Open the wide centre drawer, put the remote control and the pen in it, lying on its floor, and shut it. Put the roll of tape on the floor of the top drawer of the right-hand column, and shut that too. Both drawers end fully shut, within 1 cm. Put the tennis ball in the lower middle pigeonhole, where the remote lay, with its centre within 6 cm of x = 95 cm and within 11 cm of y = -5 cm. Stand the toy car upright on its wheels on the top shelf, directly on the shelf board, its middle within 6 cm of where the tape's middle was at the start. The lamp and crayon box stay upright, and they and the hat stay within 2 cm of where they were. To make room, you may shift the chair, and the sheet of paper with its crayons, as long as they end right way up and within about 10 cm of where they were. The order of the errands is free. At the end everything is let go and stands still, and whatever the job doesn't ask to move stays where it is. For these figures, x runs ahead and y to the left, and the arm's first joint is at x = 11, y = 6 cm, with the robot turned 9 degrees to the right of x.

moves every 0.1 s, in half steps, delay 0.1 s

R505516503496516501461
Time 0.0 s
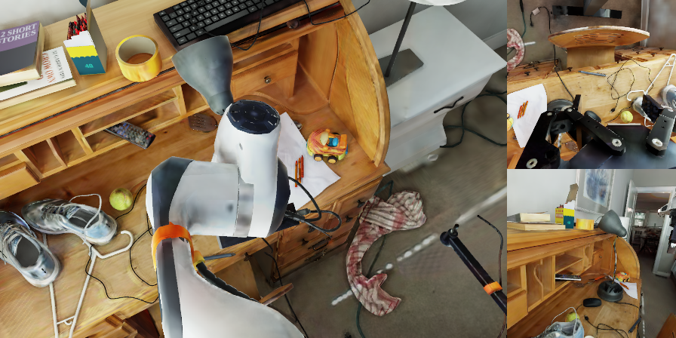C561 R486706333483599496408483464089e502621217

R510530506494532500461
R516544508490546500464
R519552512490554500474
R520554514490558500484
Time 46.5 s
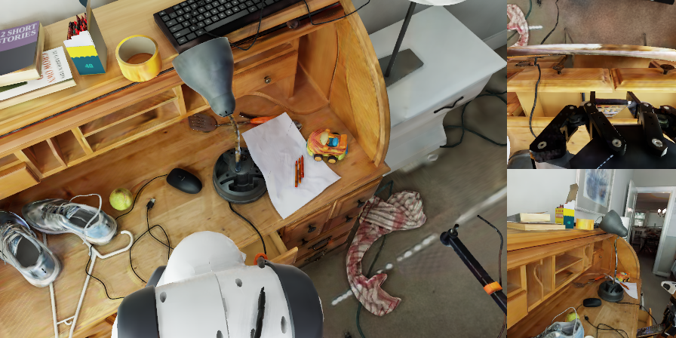C561 R481788320495598519411504455050e495627276

R446572538508492517490
R448572538503492512490
R448572538496492509490
R448568540488492503490
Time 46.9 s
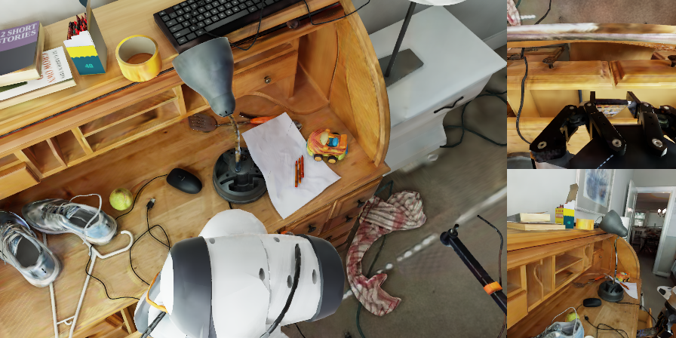C561 R478795324492597521411503455050e500635289

R449564542481492497490
R448562538476492496490
R444560539474492494490e360526526
R449564527479492499490
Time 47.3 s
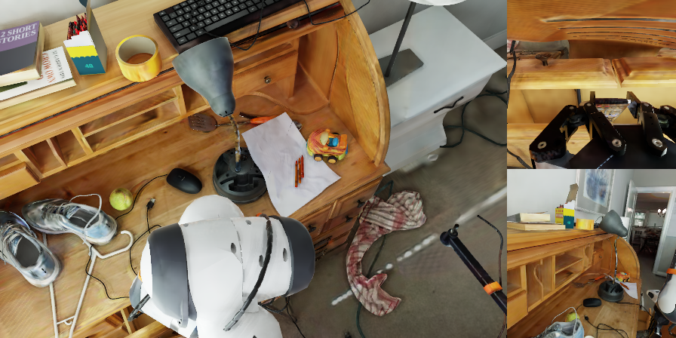C561 R474802331497599514411503455050e491639294

R462570512482492500490
R474576494486494501490
R485584481486496503490
R488584476486498503490
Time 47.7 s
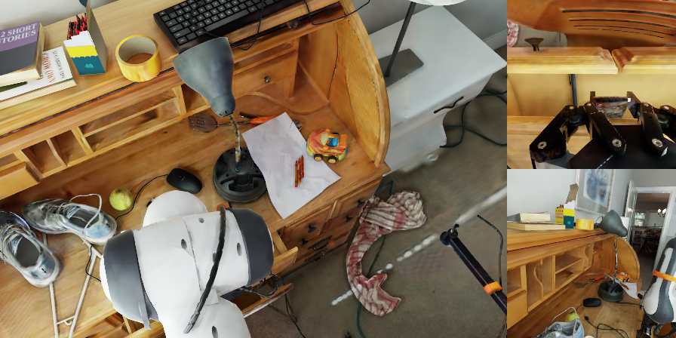C561 R471806334498599511412503453050e481642297

R489574480488496503490
R488566484492496502490
R488562486493494504490
R488560484495494503490e522558548
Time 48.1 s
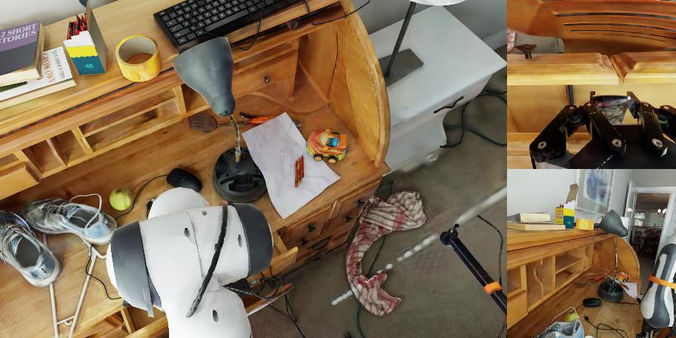C561 R472811333498600509411503454050e481646300

R488558484495494503490
R486558485495494503490
R484556485493494504490
R484550485493492504490
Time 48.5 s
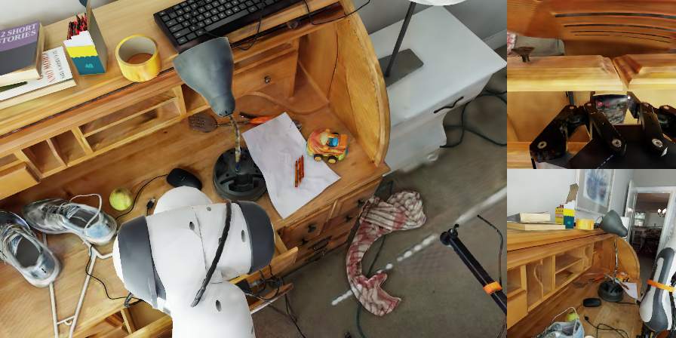C561 R472814333499600509411503455050e482649303

R484544485495492505490e520542532
R485540483495492503490e522538530
R485536483495492503490
R483536482495494505490
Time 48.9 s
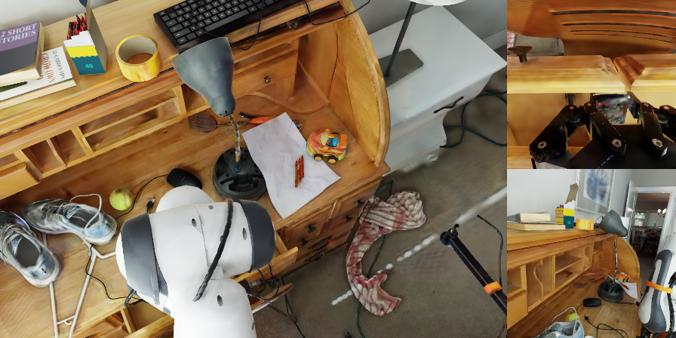C561 R472815333499600509411503454050e482651304

R483534482493494506490
R485532483495496503490e514528521
R490526484495496503490
R488516486
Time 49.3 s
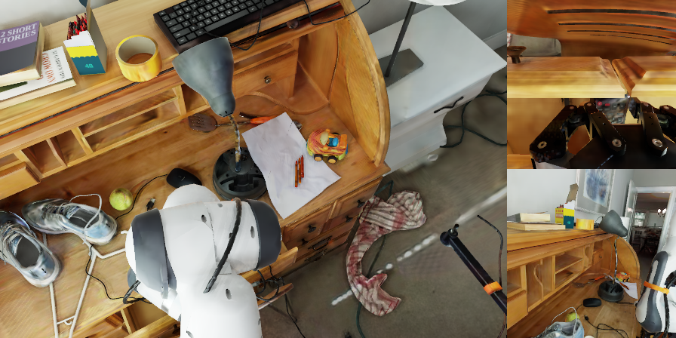C561 R471818333497600507412501453050e485653306

R491508490
R497500495
R502494500
R504492501
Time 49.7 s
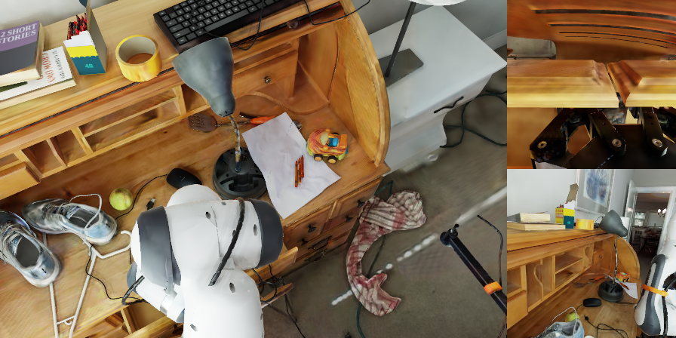C561 R470820331496600506412499452050e485655308

R505492503
R505492503
R505492503
R505492503
R505492503
R505492503
R502492501
R502494500
R503496497
R503498495
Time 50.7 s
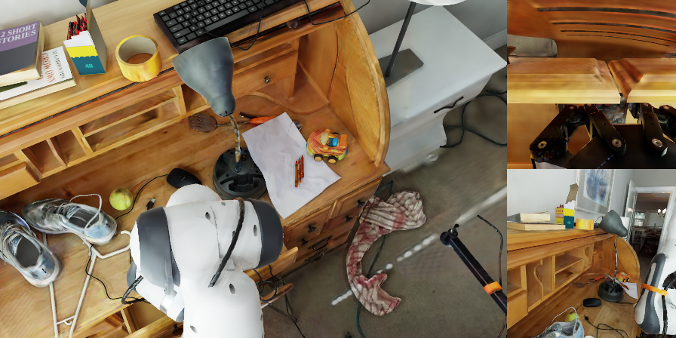C561 R470819332496600506412500452050e485655307

R501500496
hold
hold
hold
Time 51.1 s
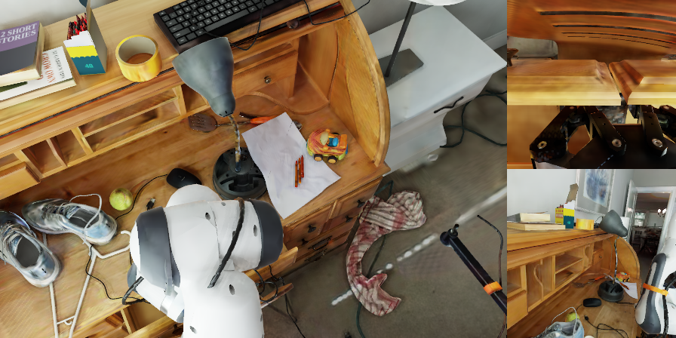C561 R471819331497600506412500452050e485655307

hold
R498500499500500500516
R498500499500500500516
R498500499500500500516
R498500499500500500510
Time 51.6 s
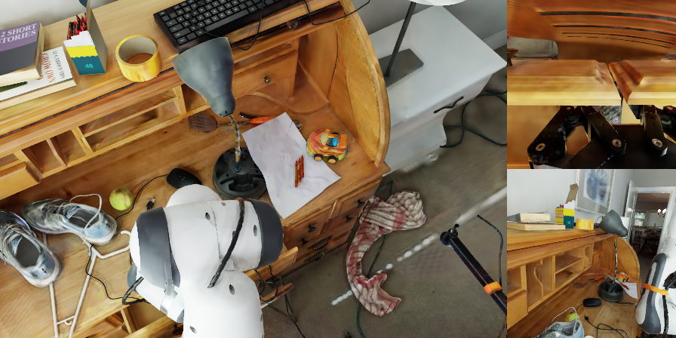C561 R471819331497600506412500452060e485655307

R498502499
R498502499
R498502499
R498502499
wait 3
R500454498
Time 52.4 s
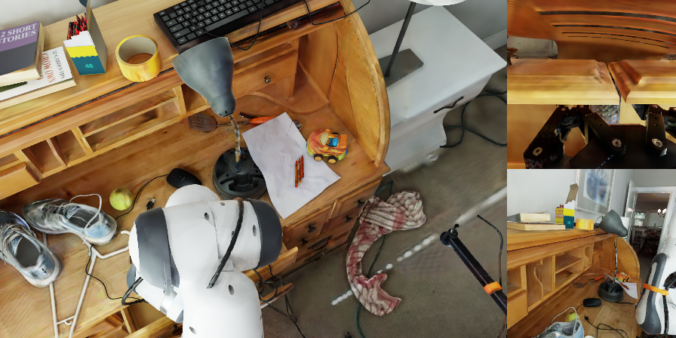C561 R470819331497600506413500452066e485654306

R501406498
R513364493498500500484
R520334489498500500484
R541358475497500503487
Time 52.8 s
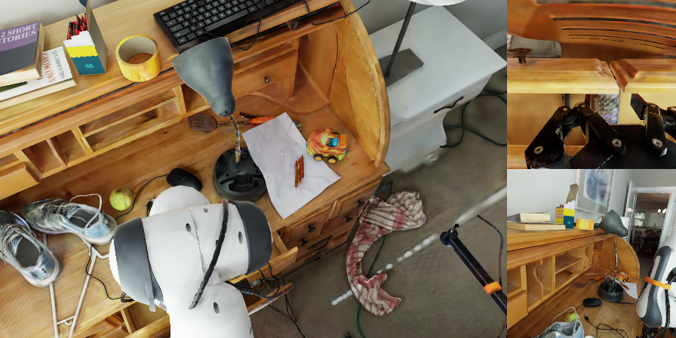C561 R473808332498600505413501451053e480643297

R556396461495502503500
R576438450493502504500
R574472459492502500500
R576498465492500500500
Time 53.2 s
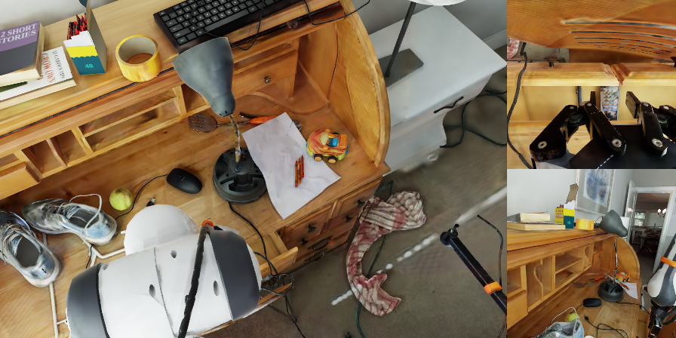C561 R482795327497600503412499453050e478631282

R575514471492498502500
R574522475493496504500
R557550488495496505500
R534576498497496505500
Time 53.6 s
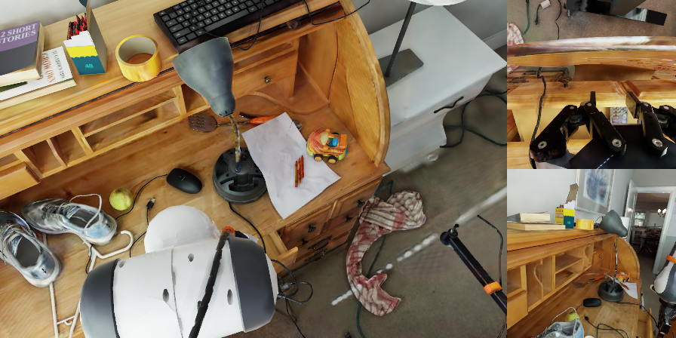C561 R492796322497600499411497454050e483631284

R512602507499496504500
R506592515
R498578527
R493556537
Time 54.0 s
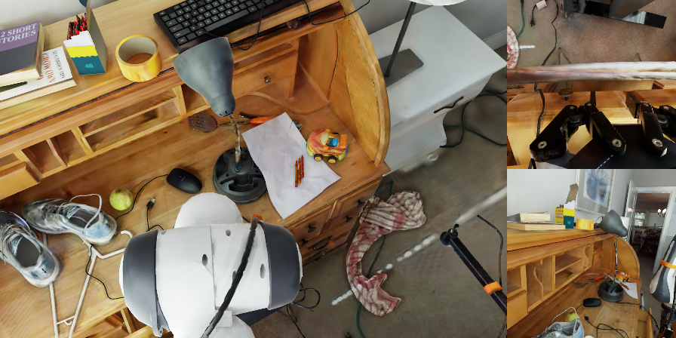C561 R493806320494600497412494453050e489637292

R489536546
R485522549506496499500
R481516558513498503500
R475514566518500508500
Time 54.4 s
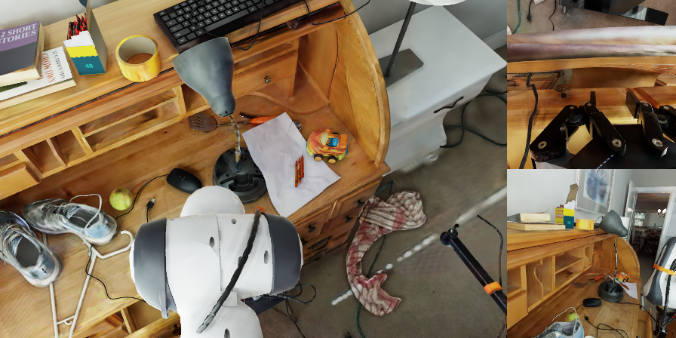C561 R490808325493600498412493452050e493641297

R470514579526500514500
R466514595531500519500
R464514604534502520500
R464514604534502520500
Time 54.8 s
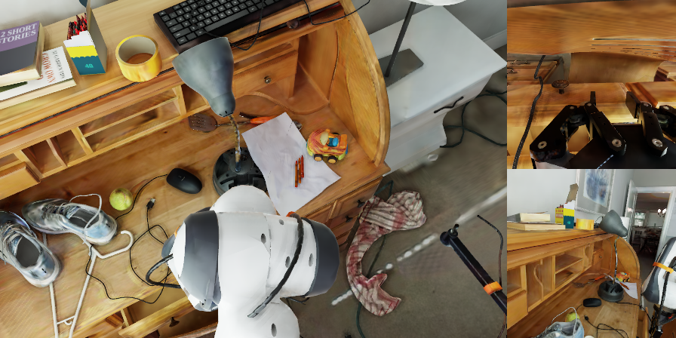C561 R486808332488599509413493452050e508647298

R467514593529502518500
R469512584524502513500
R471510575519502510500e559564512
R475504566516502506500
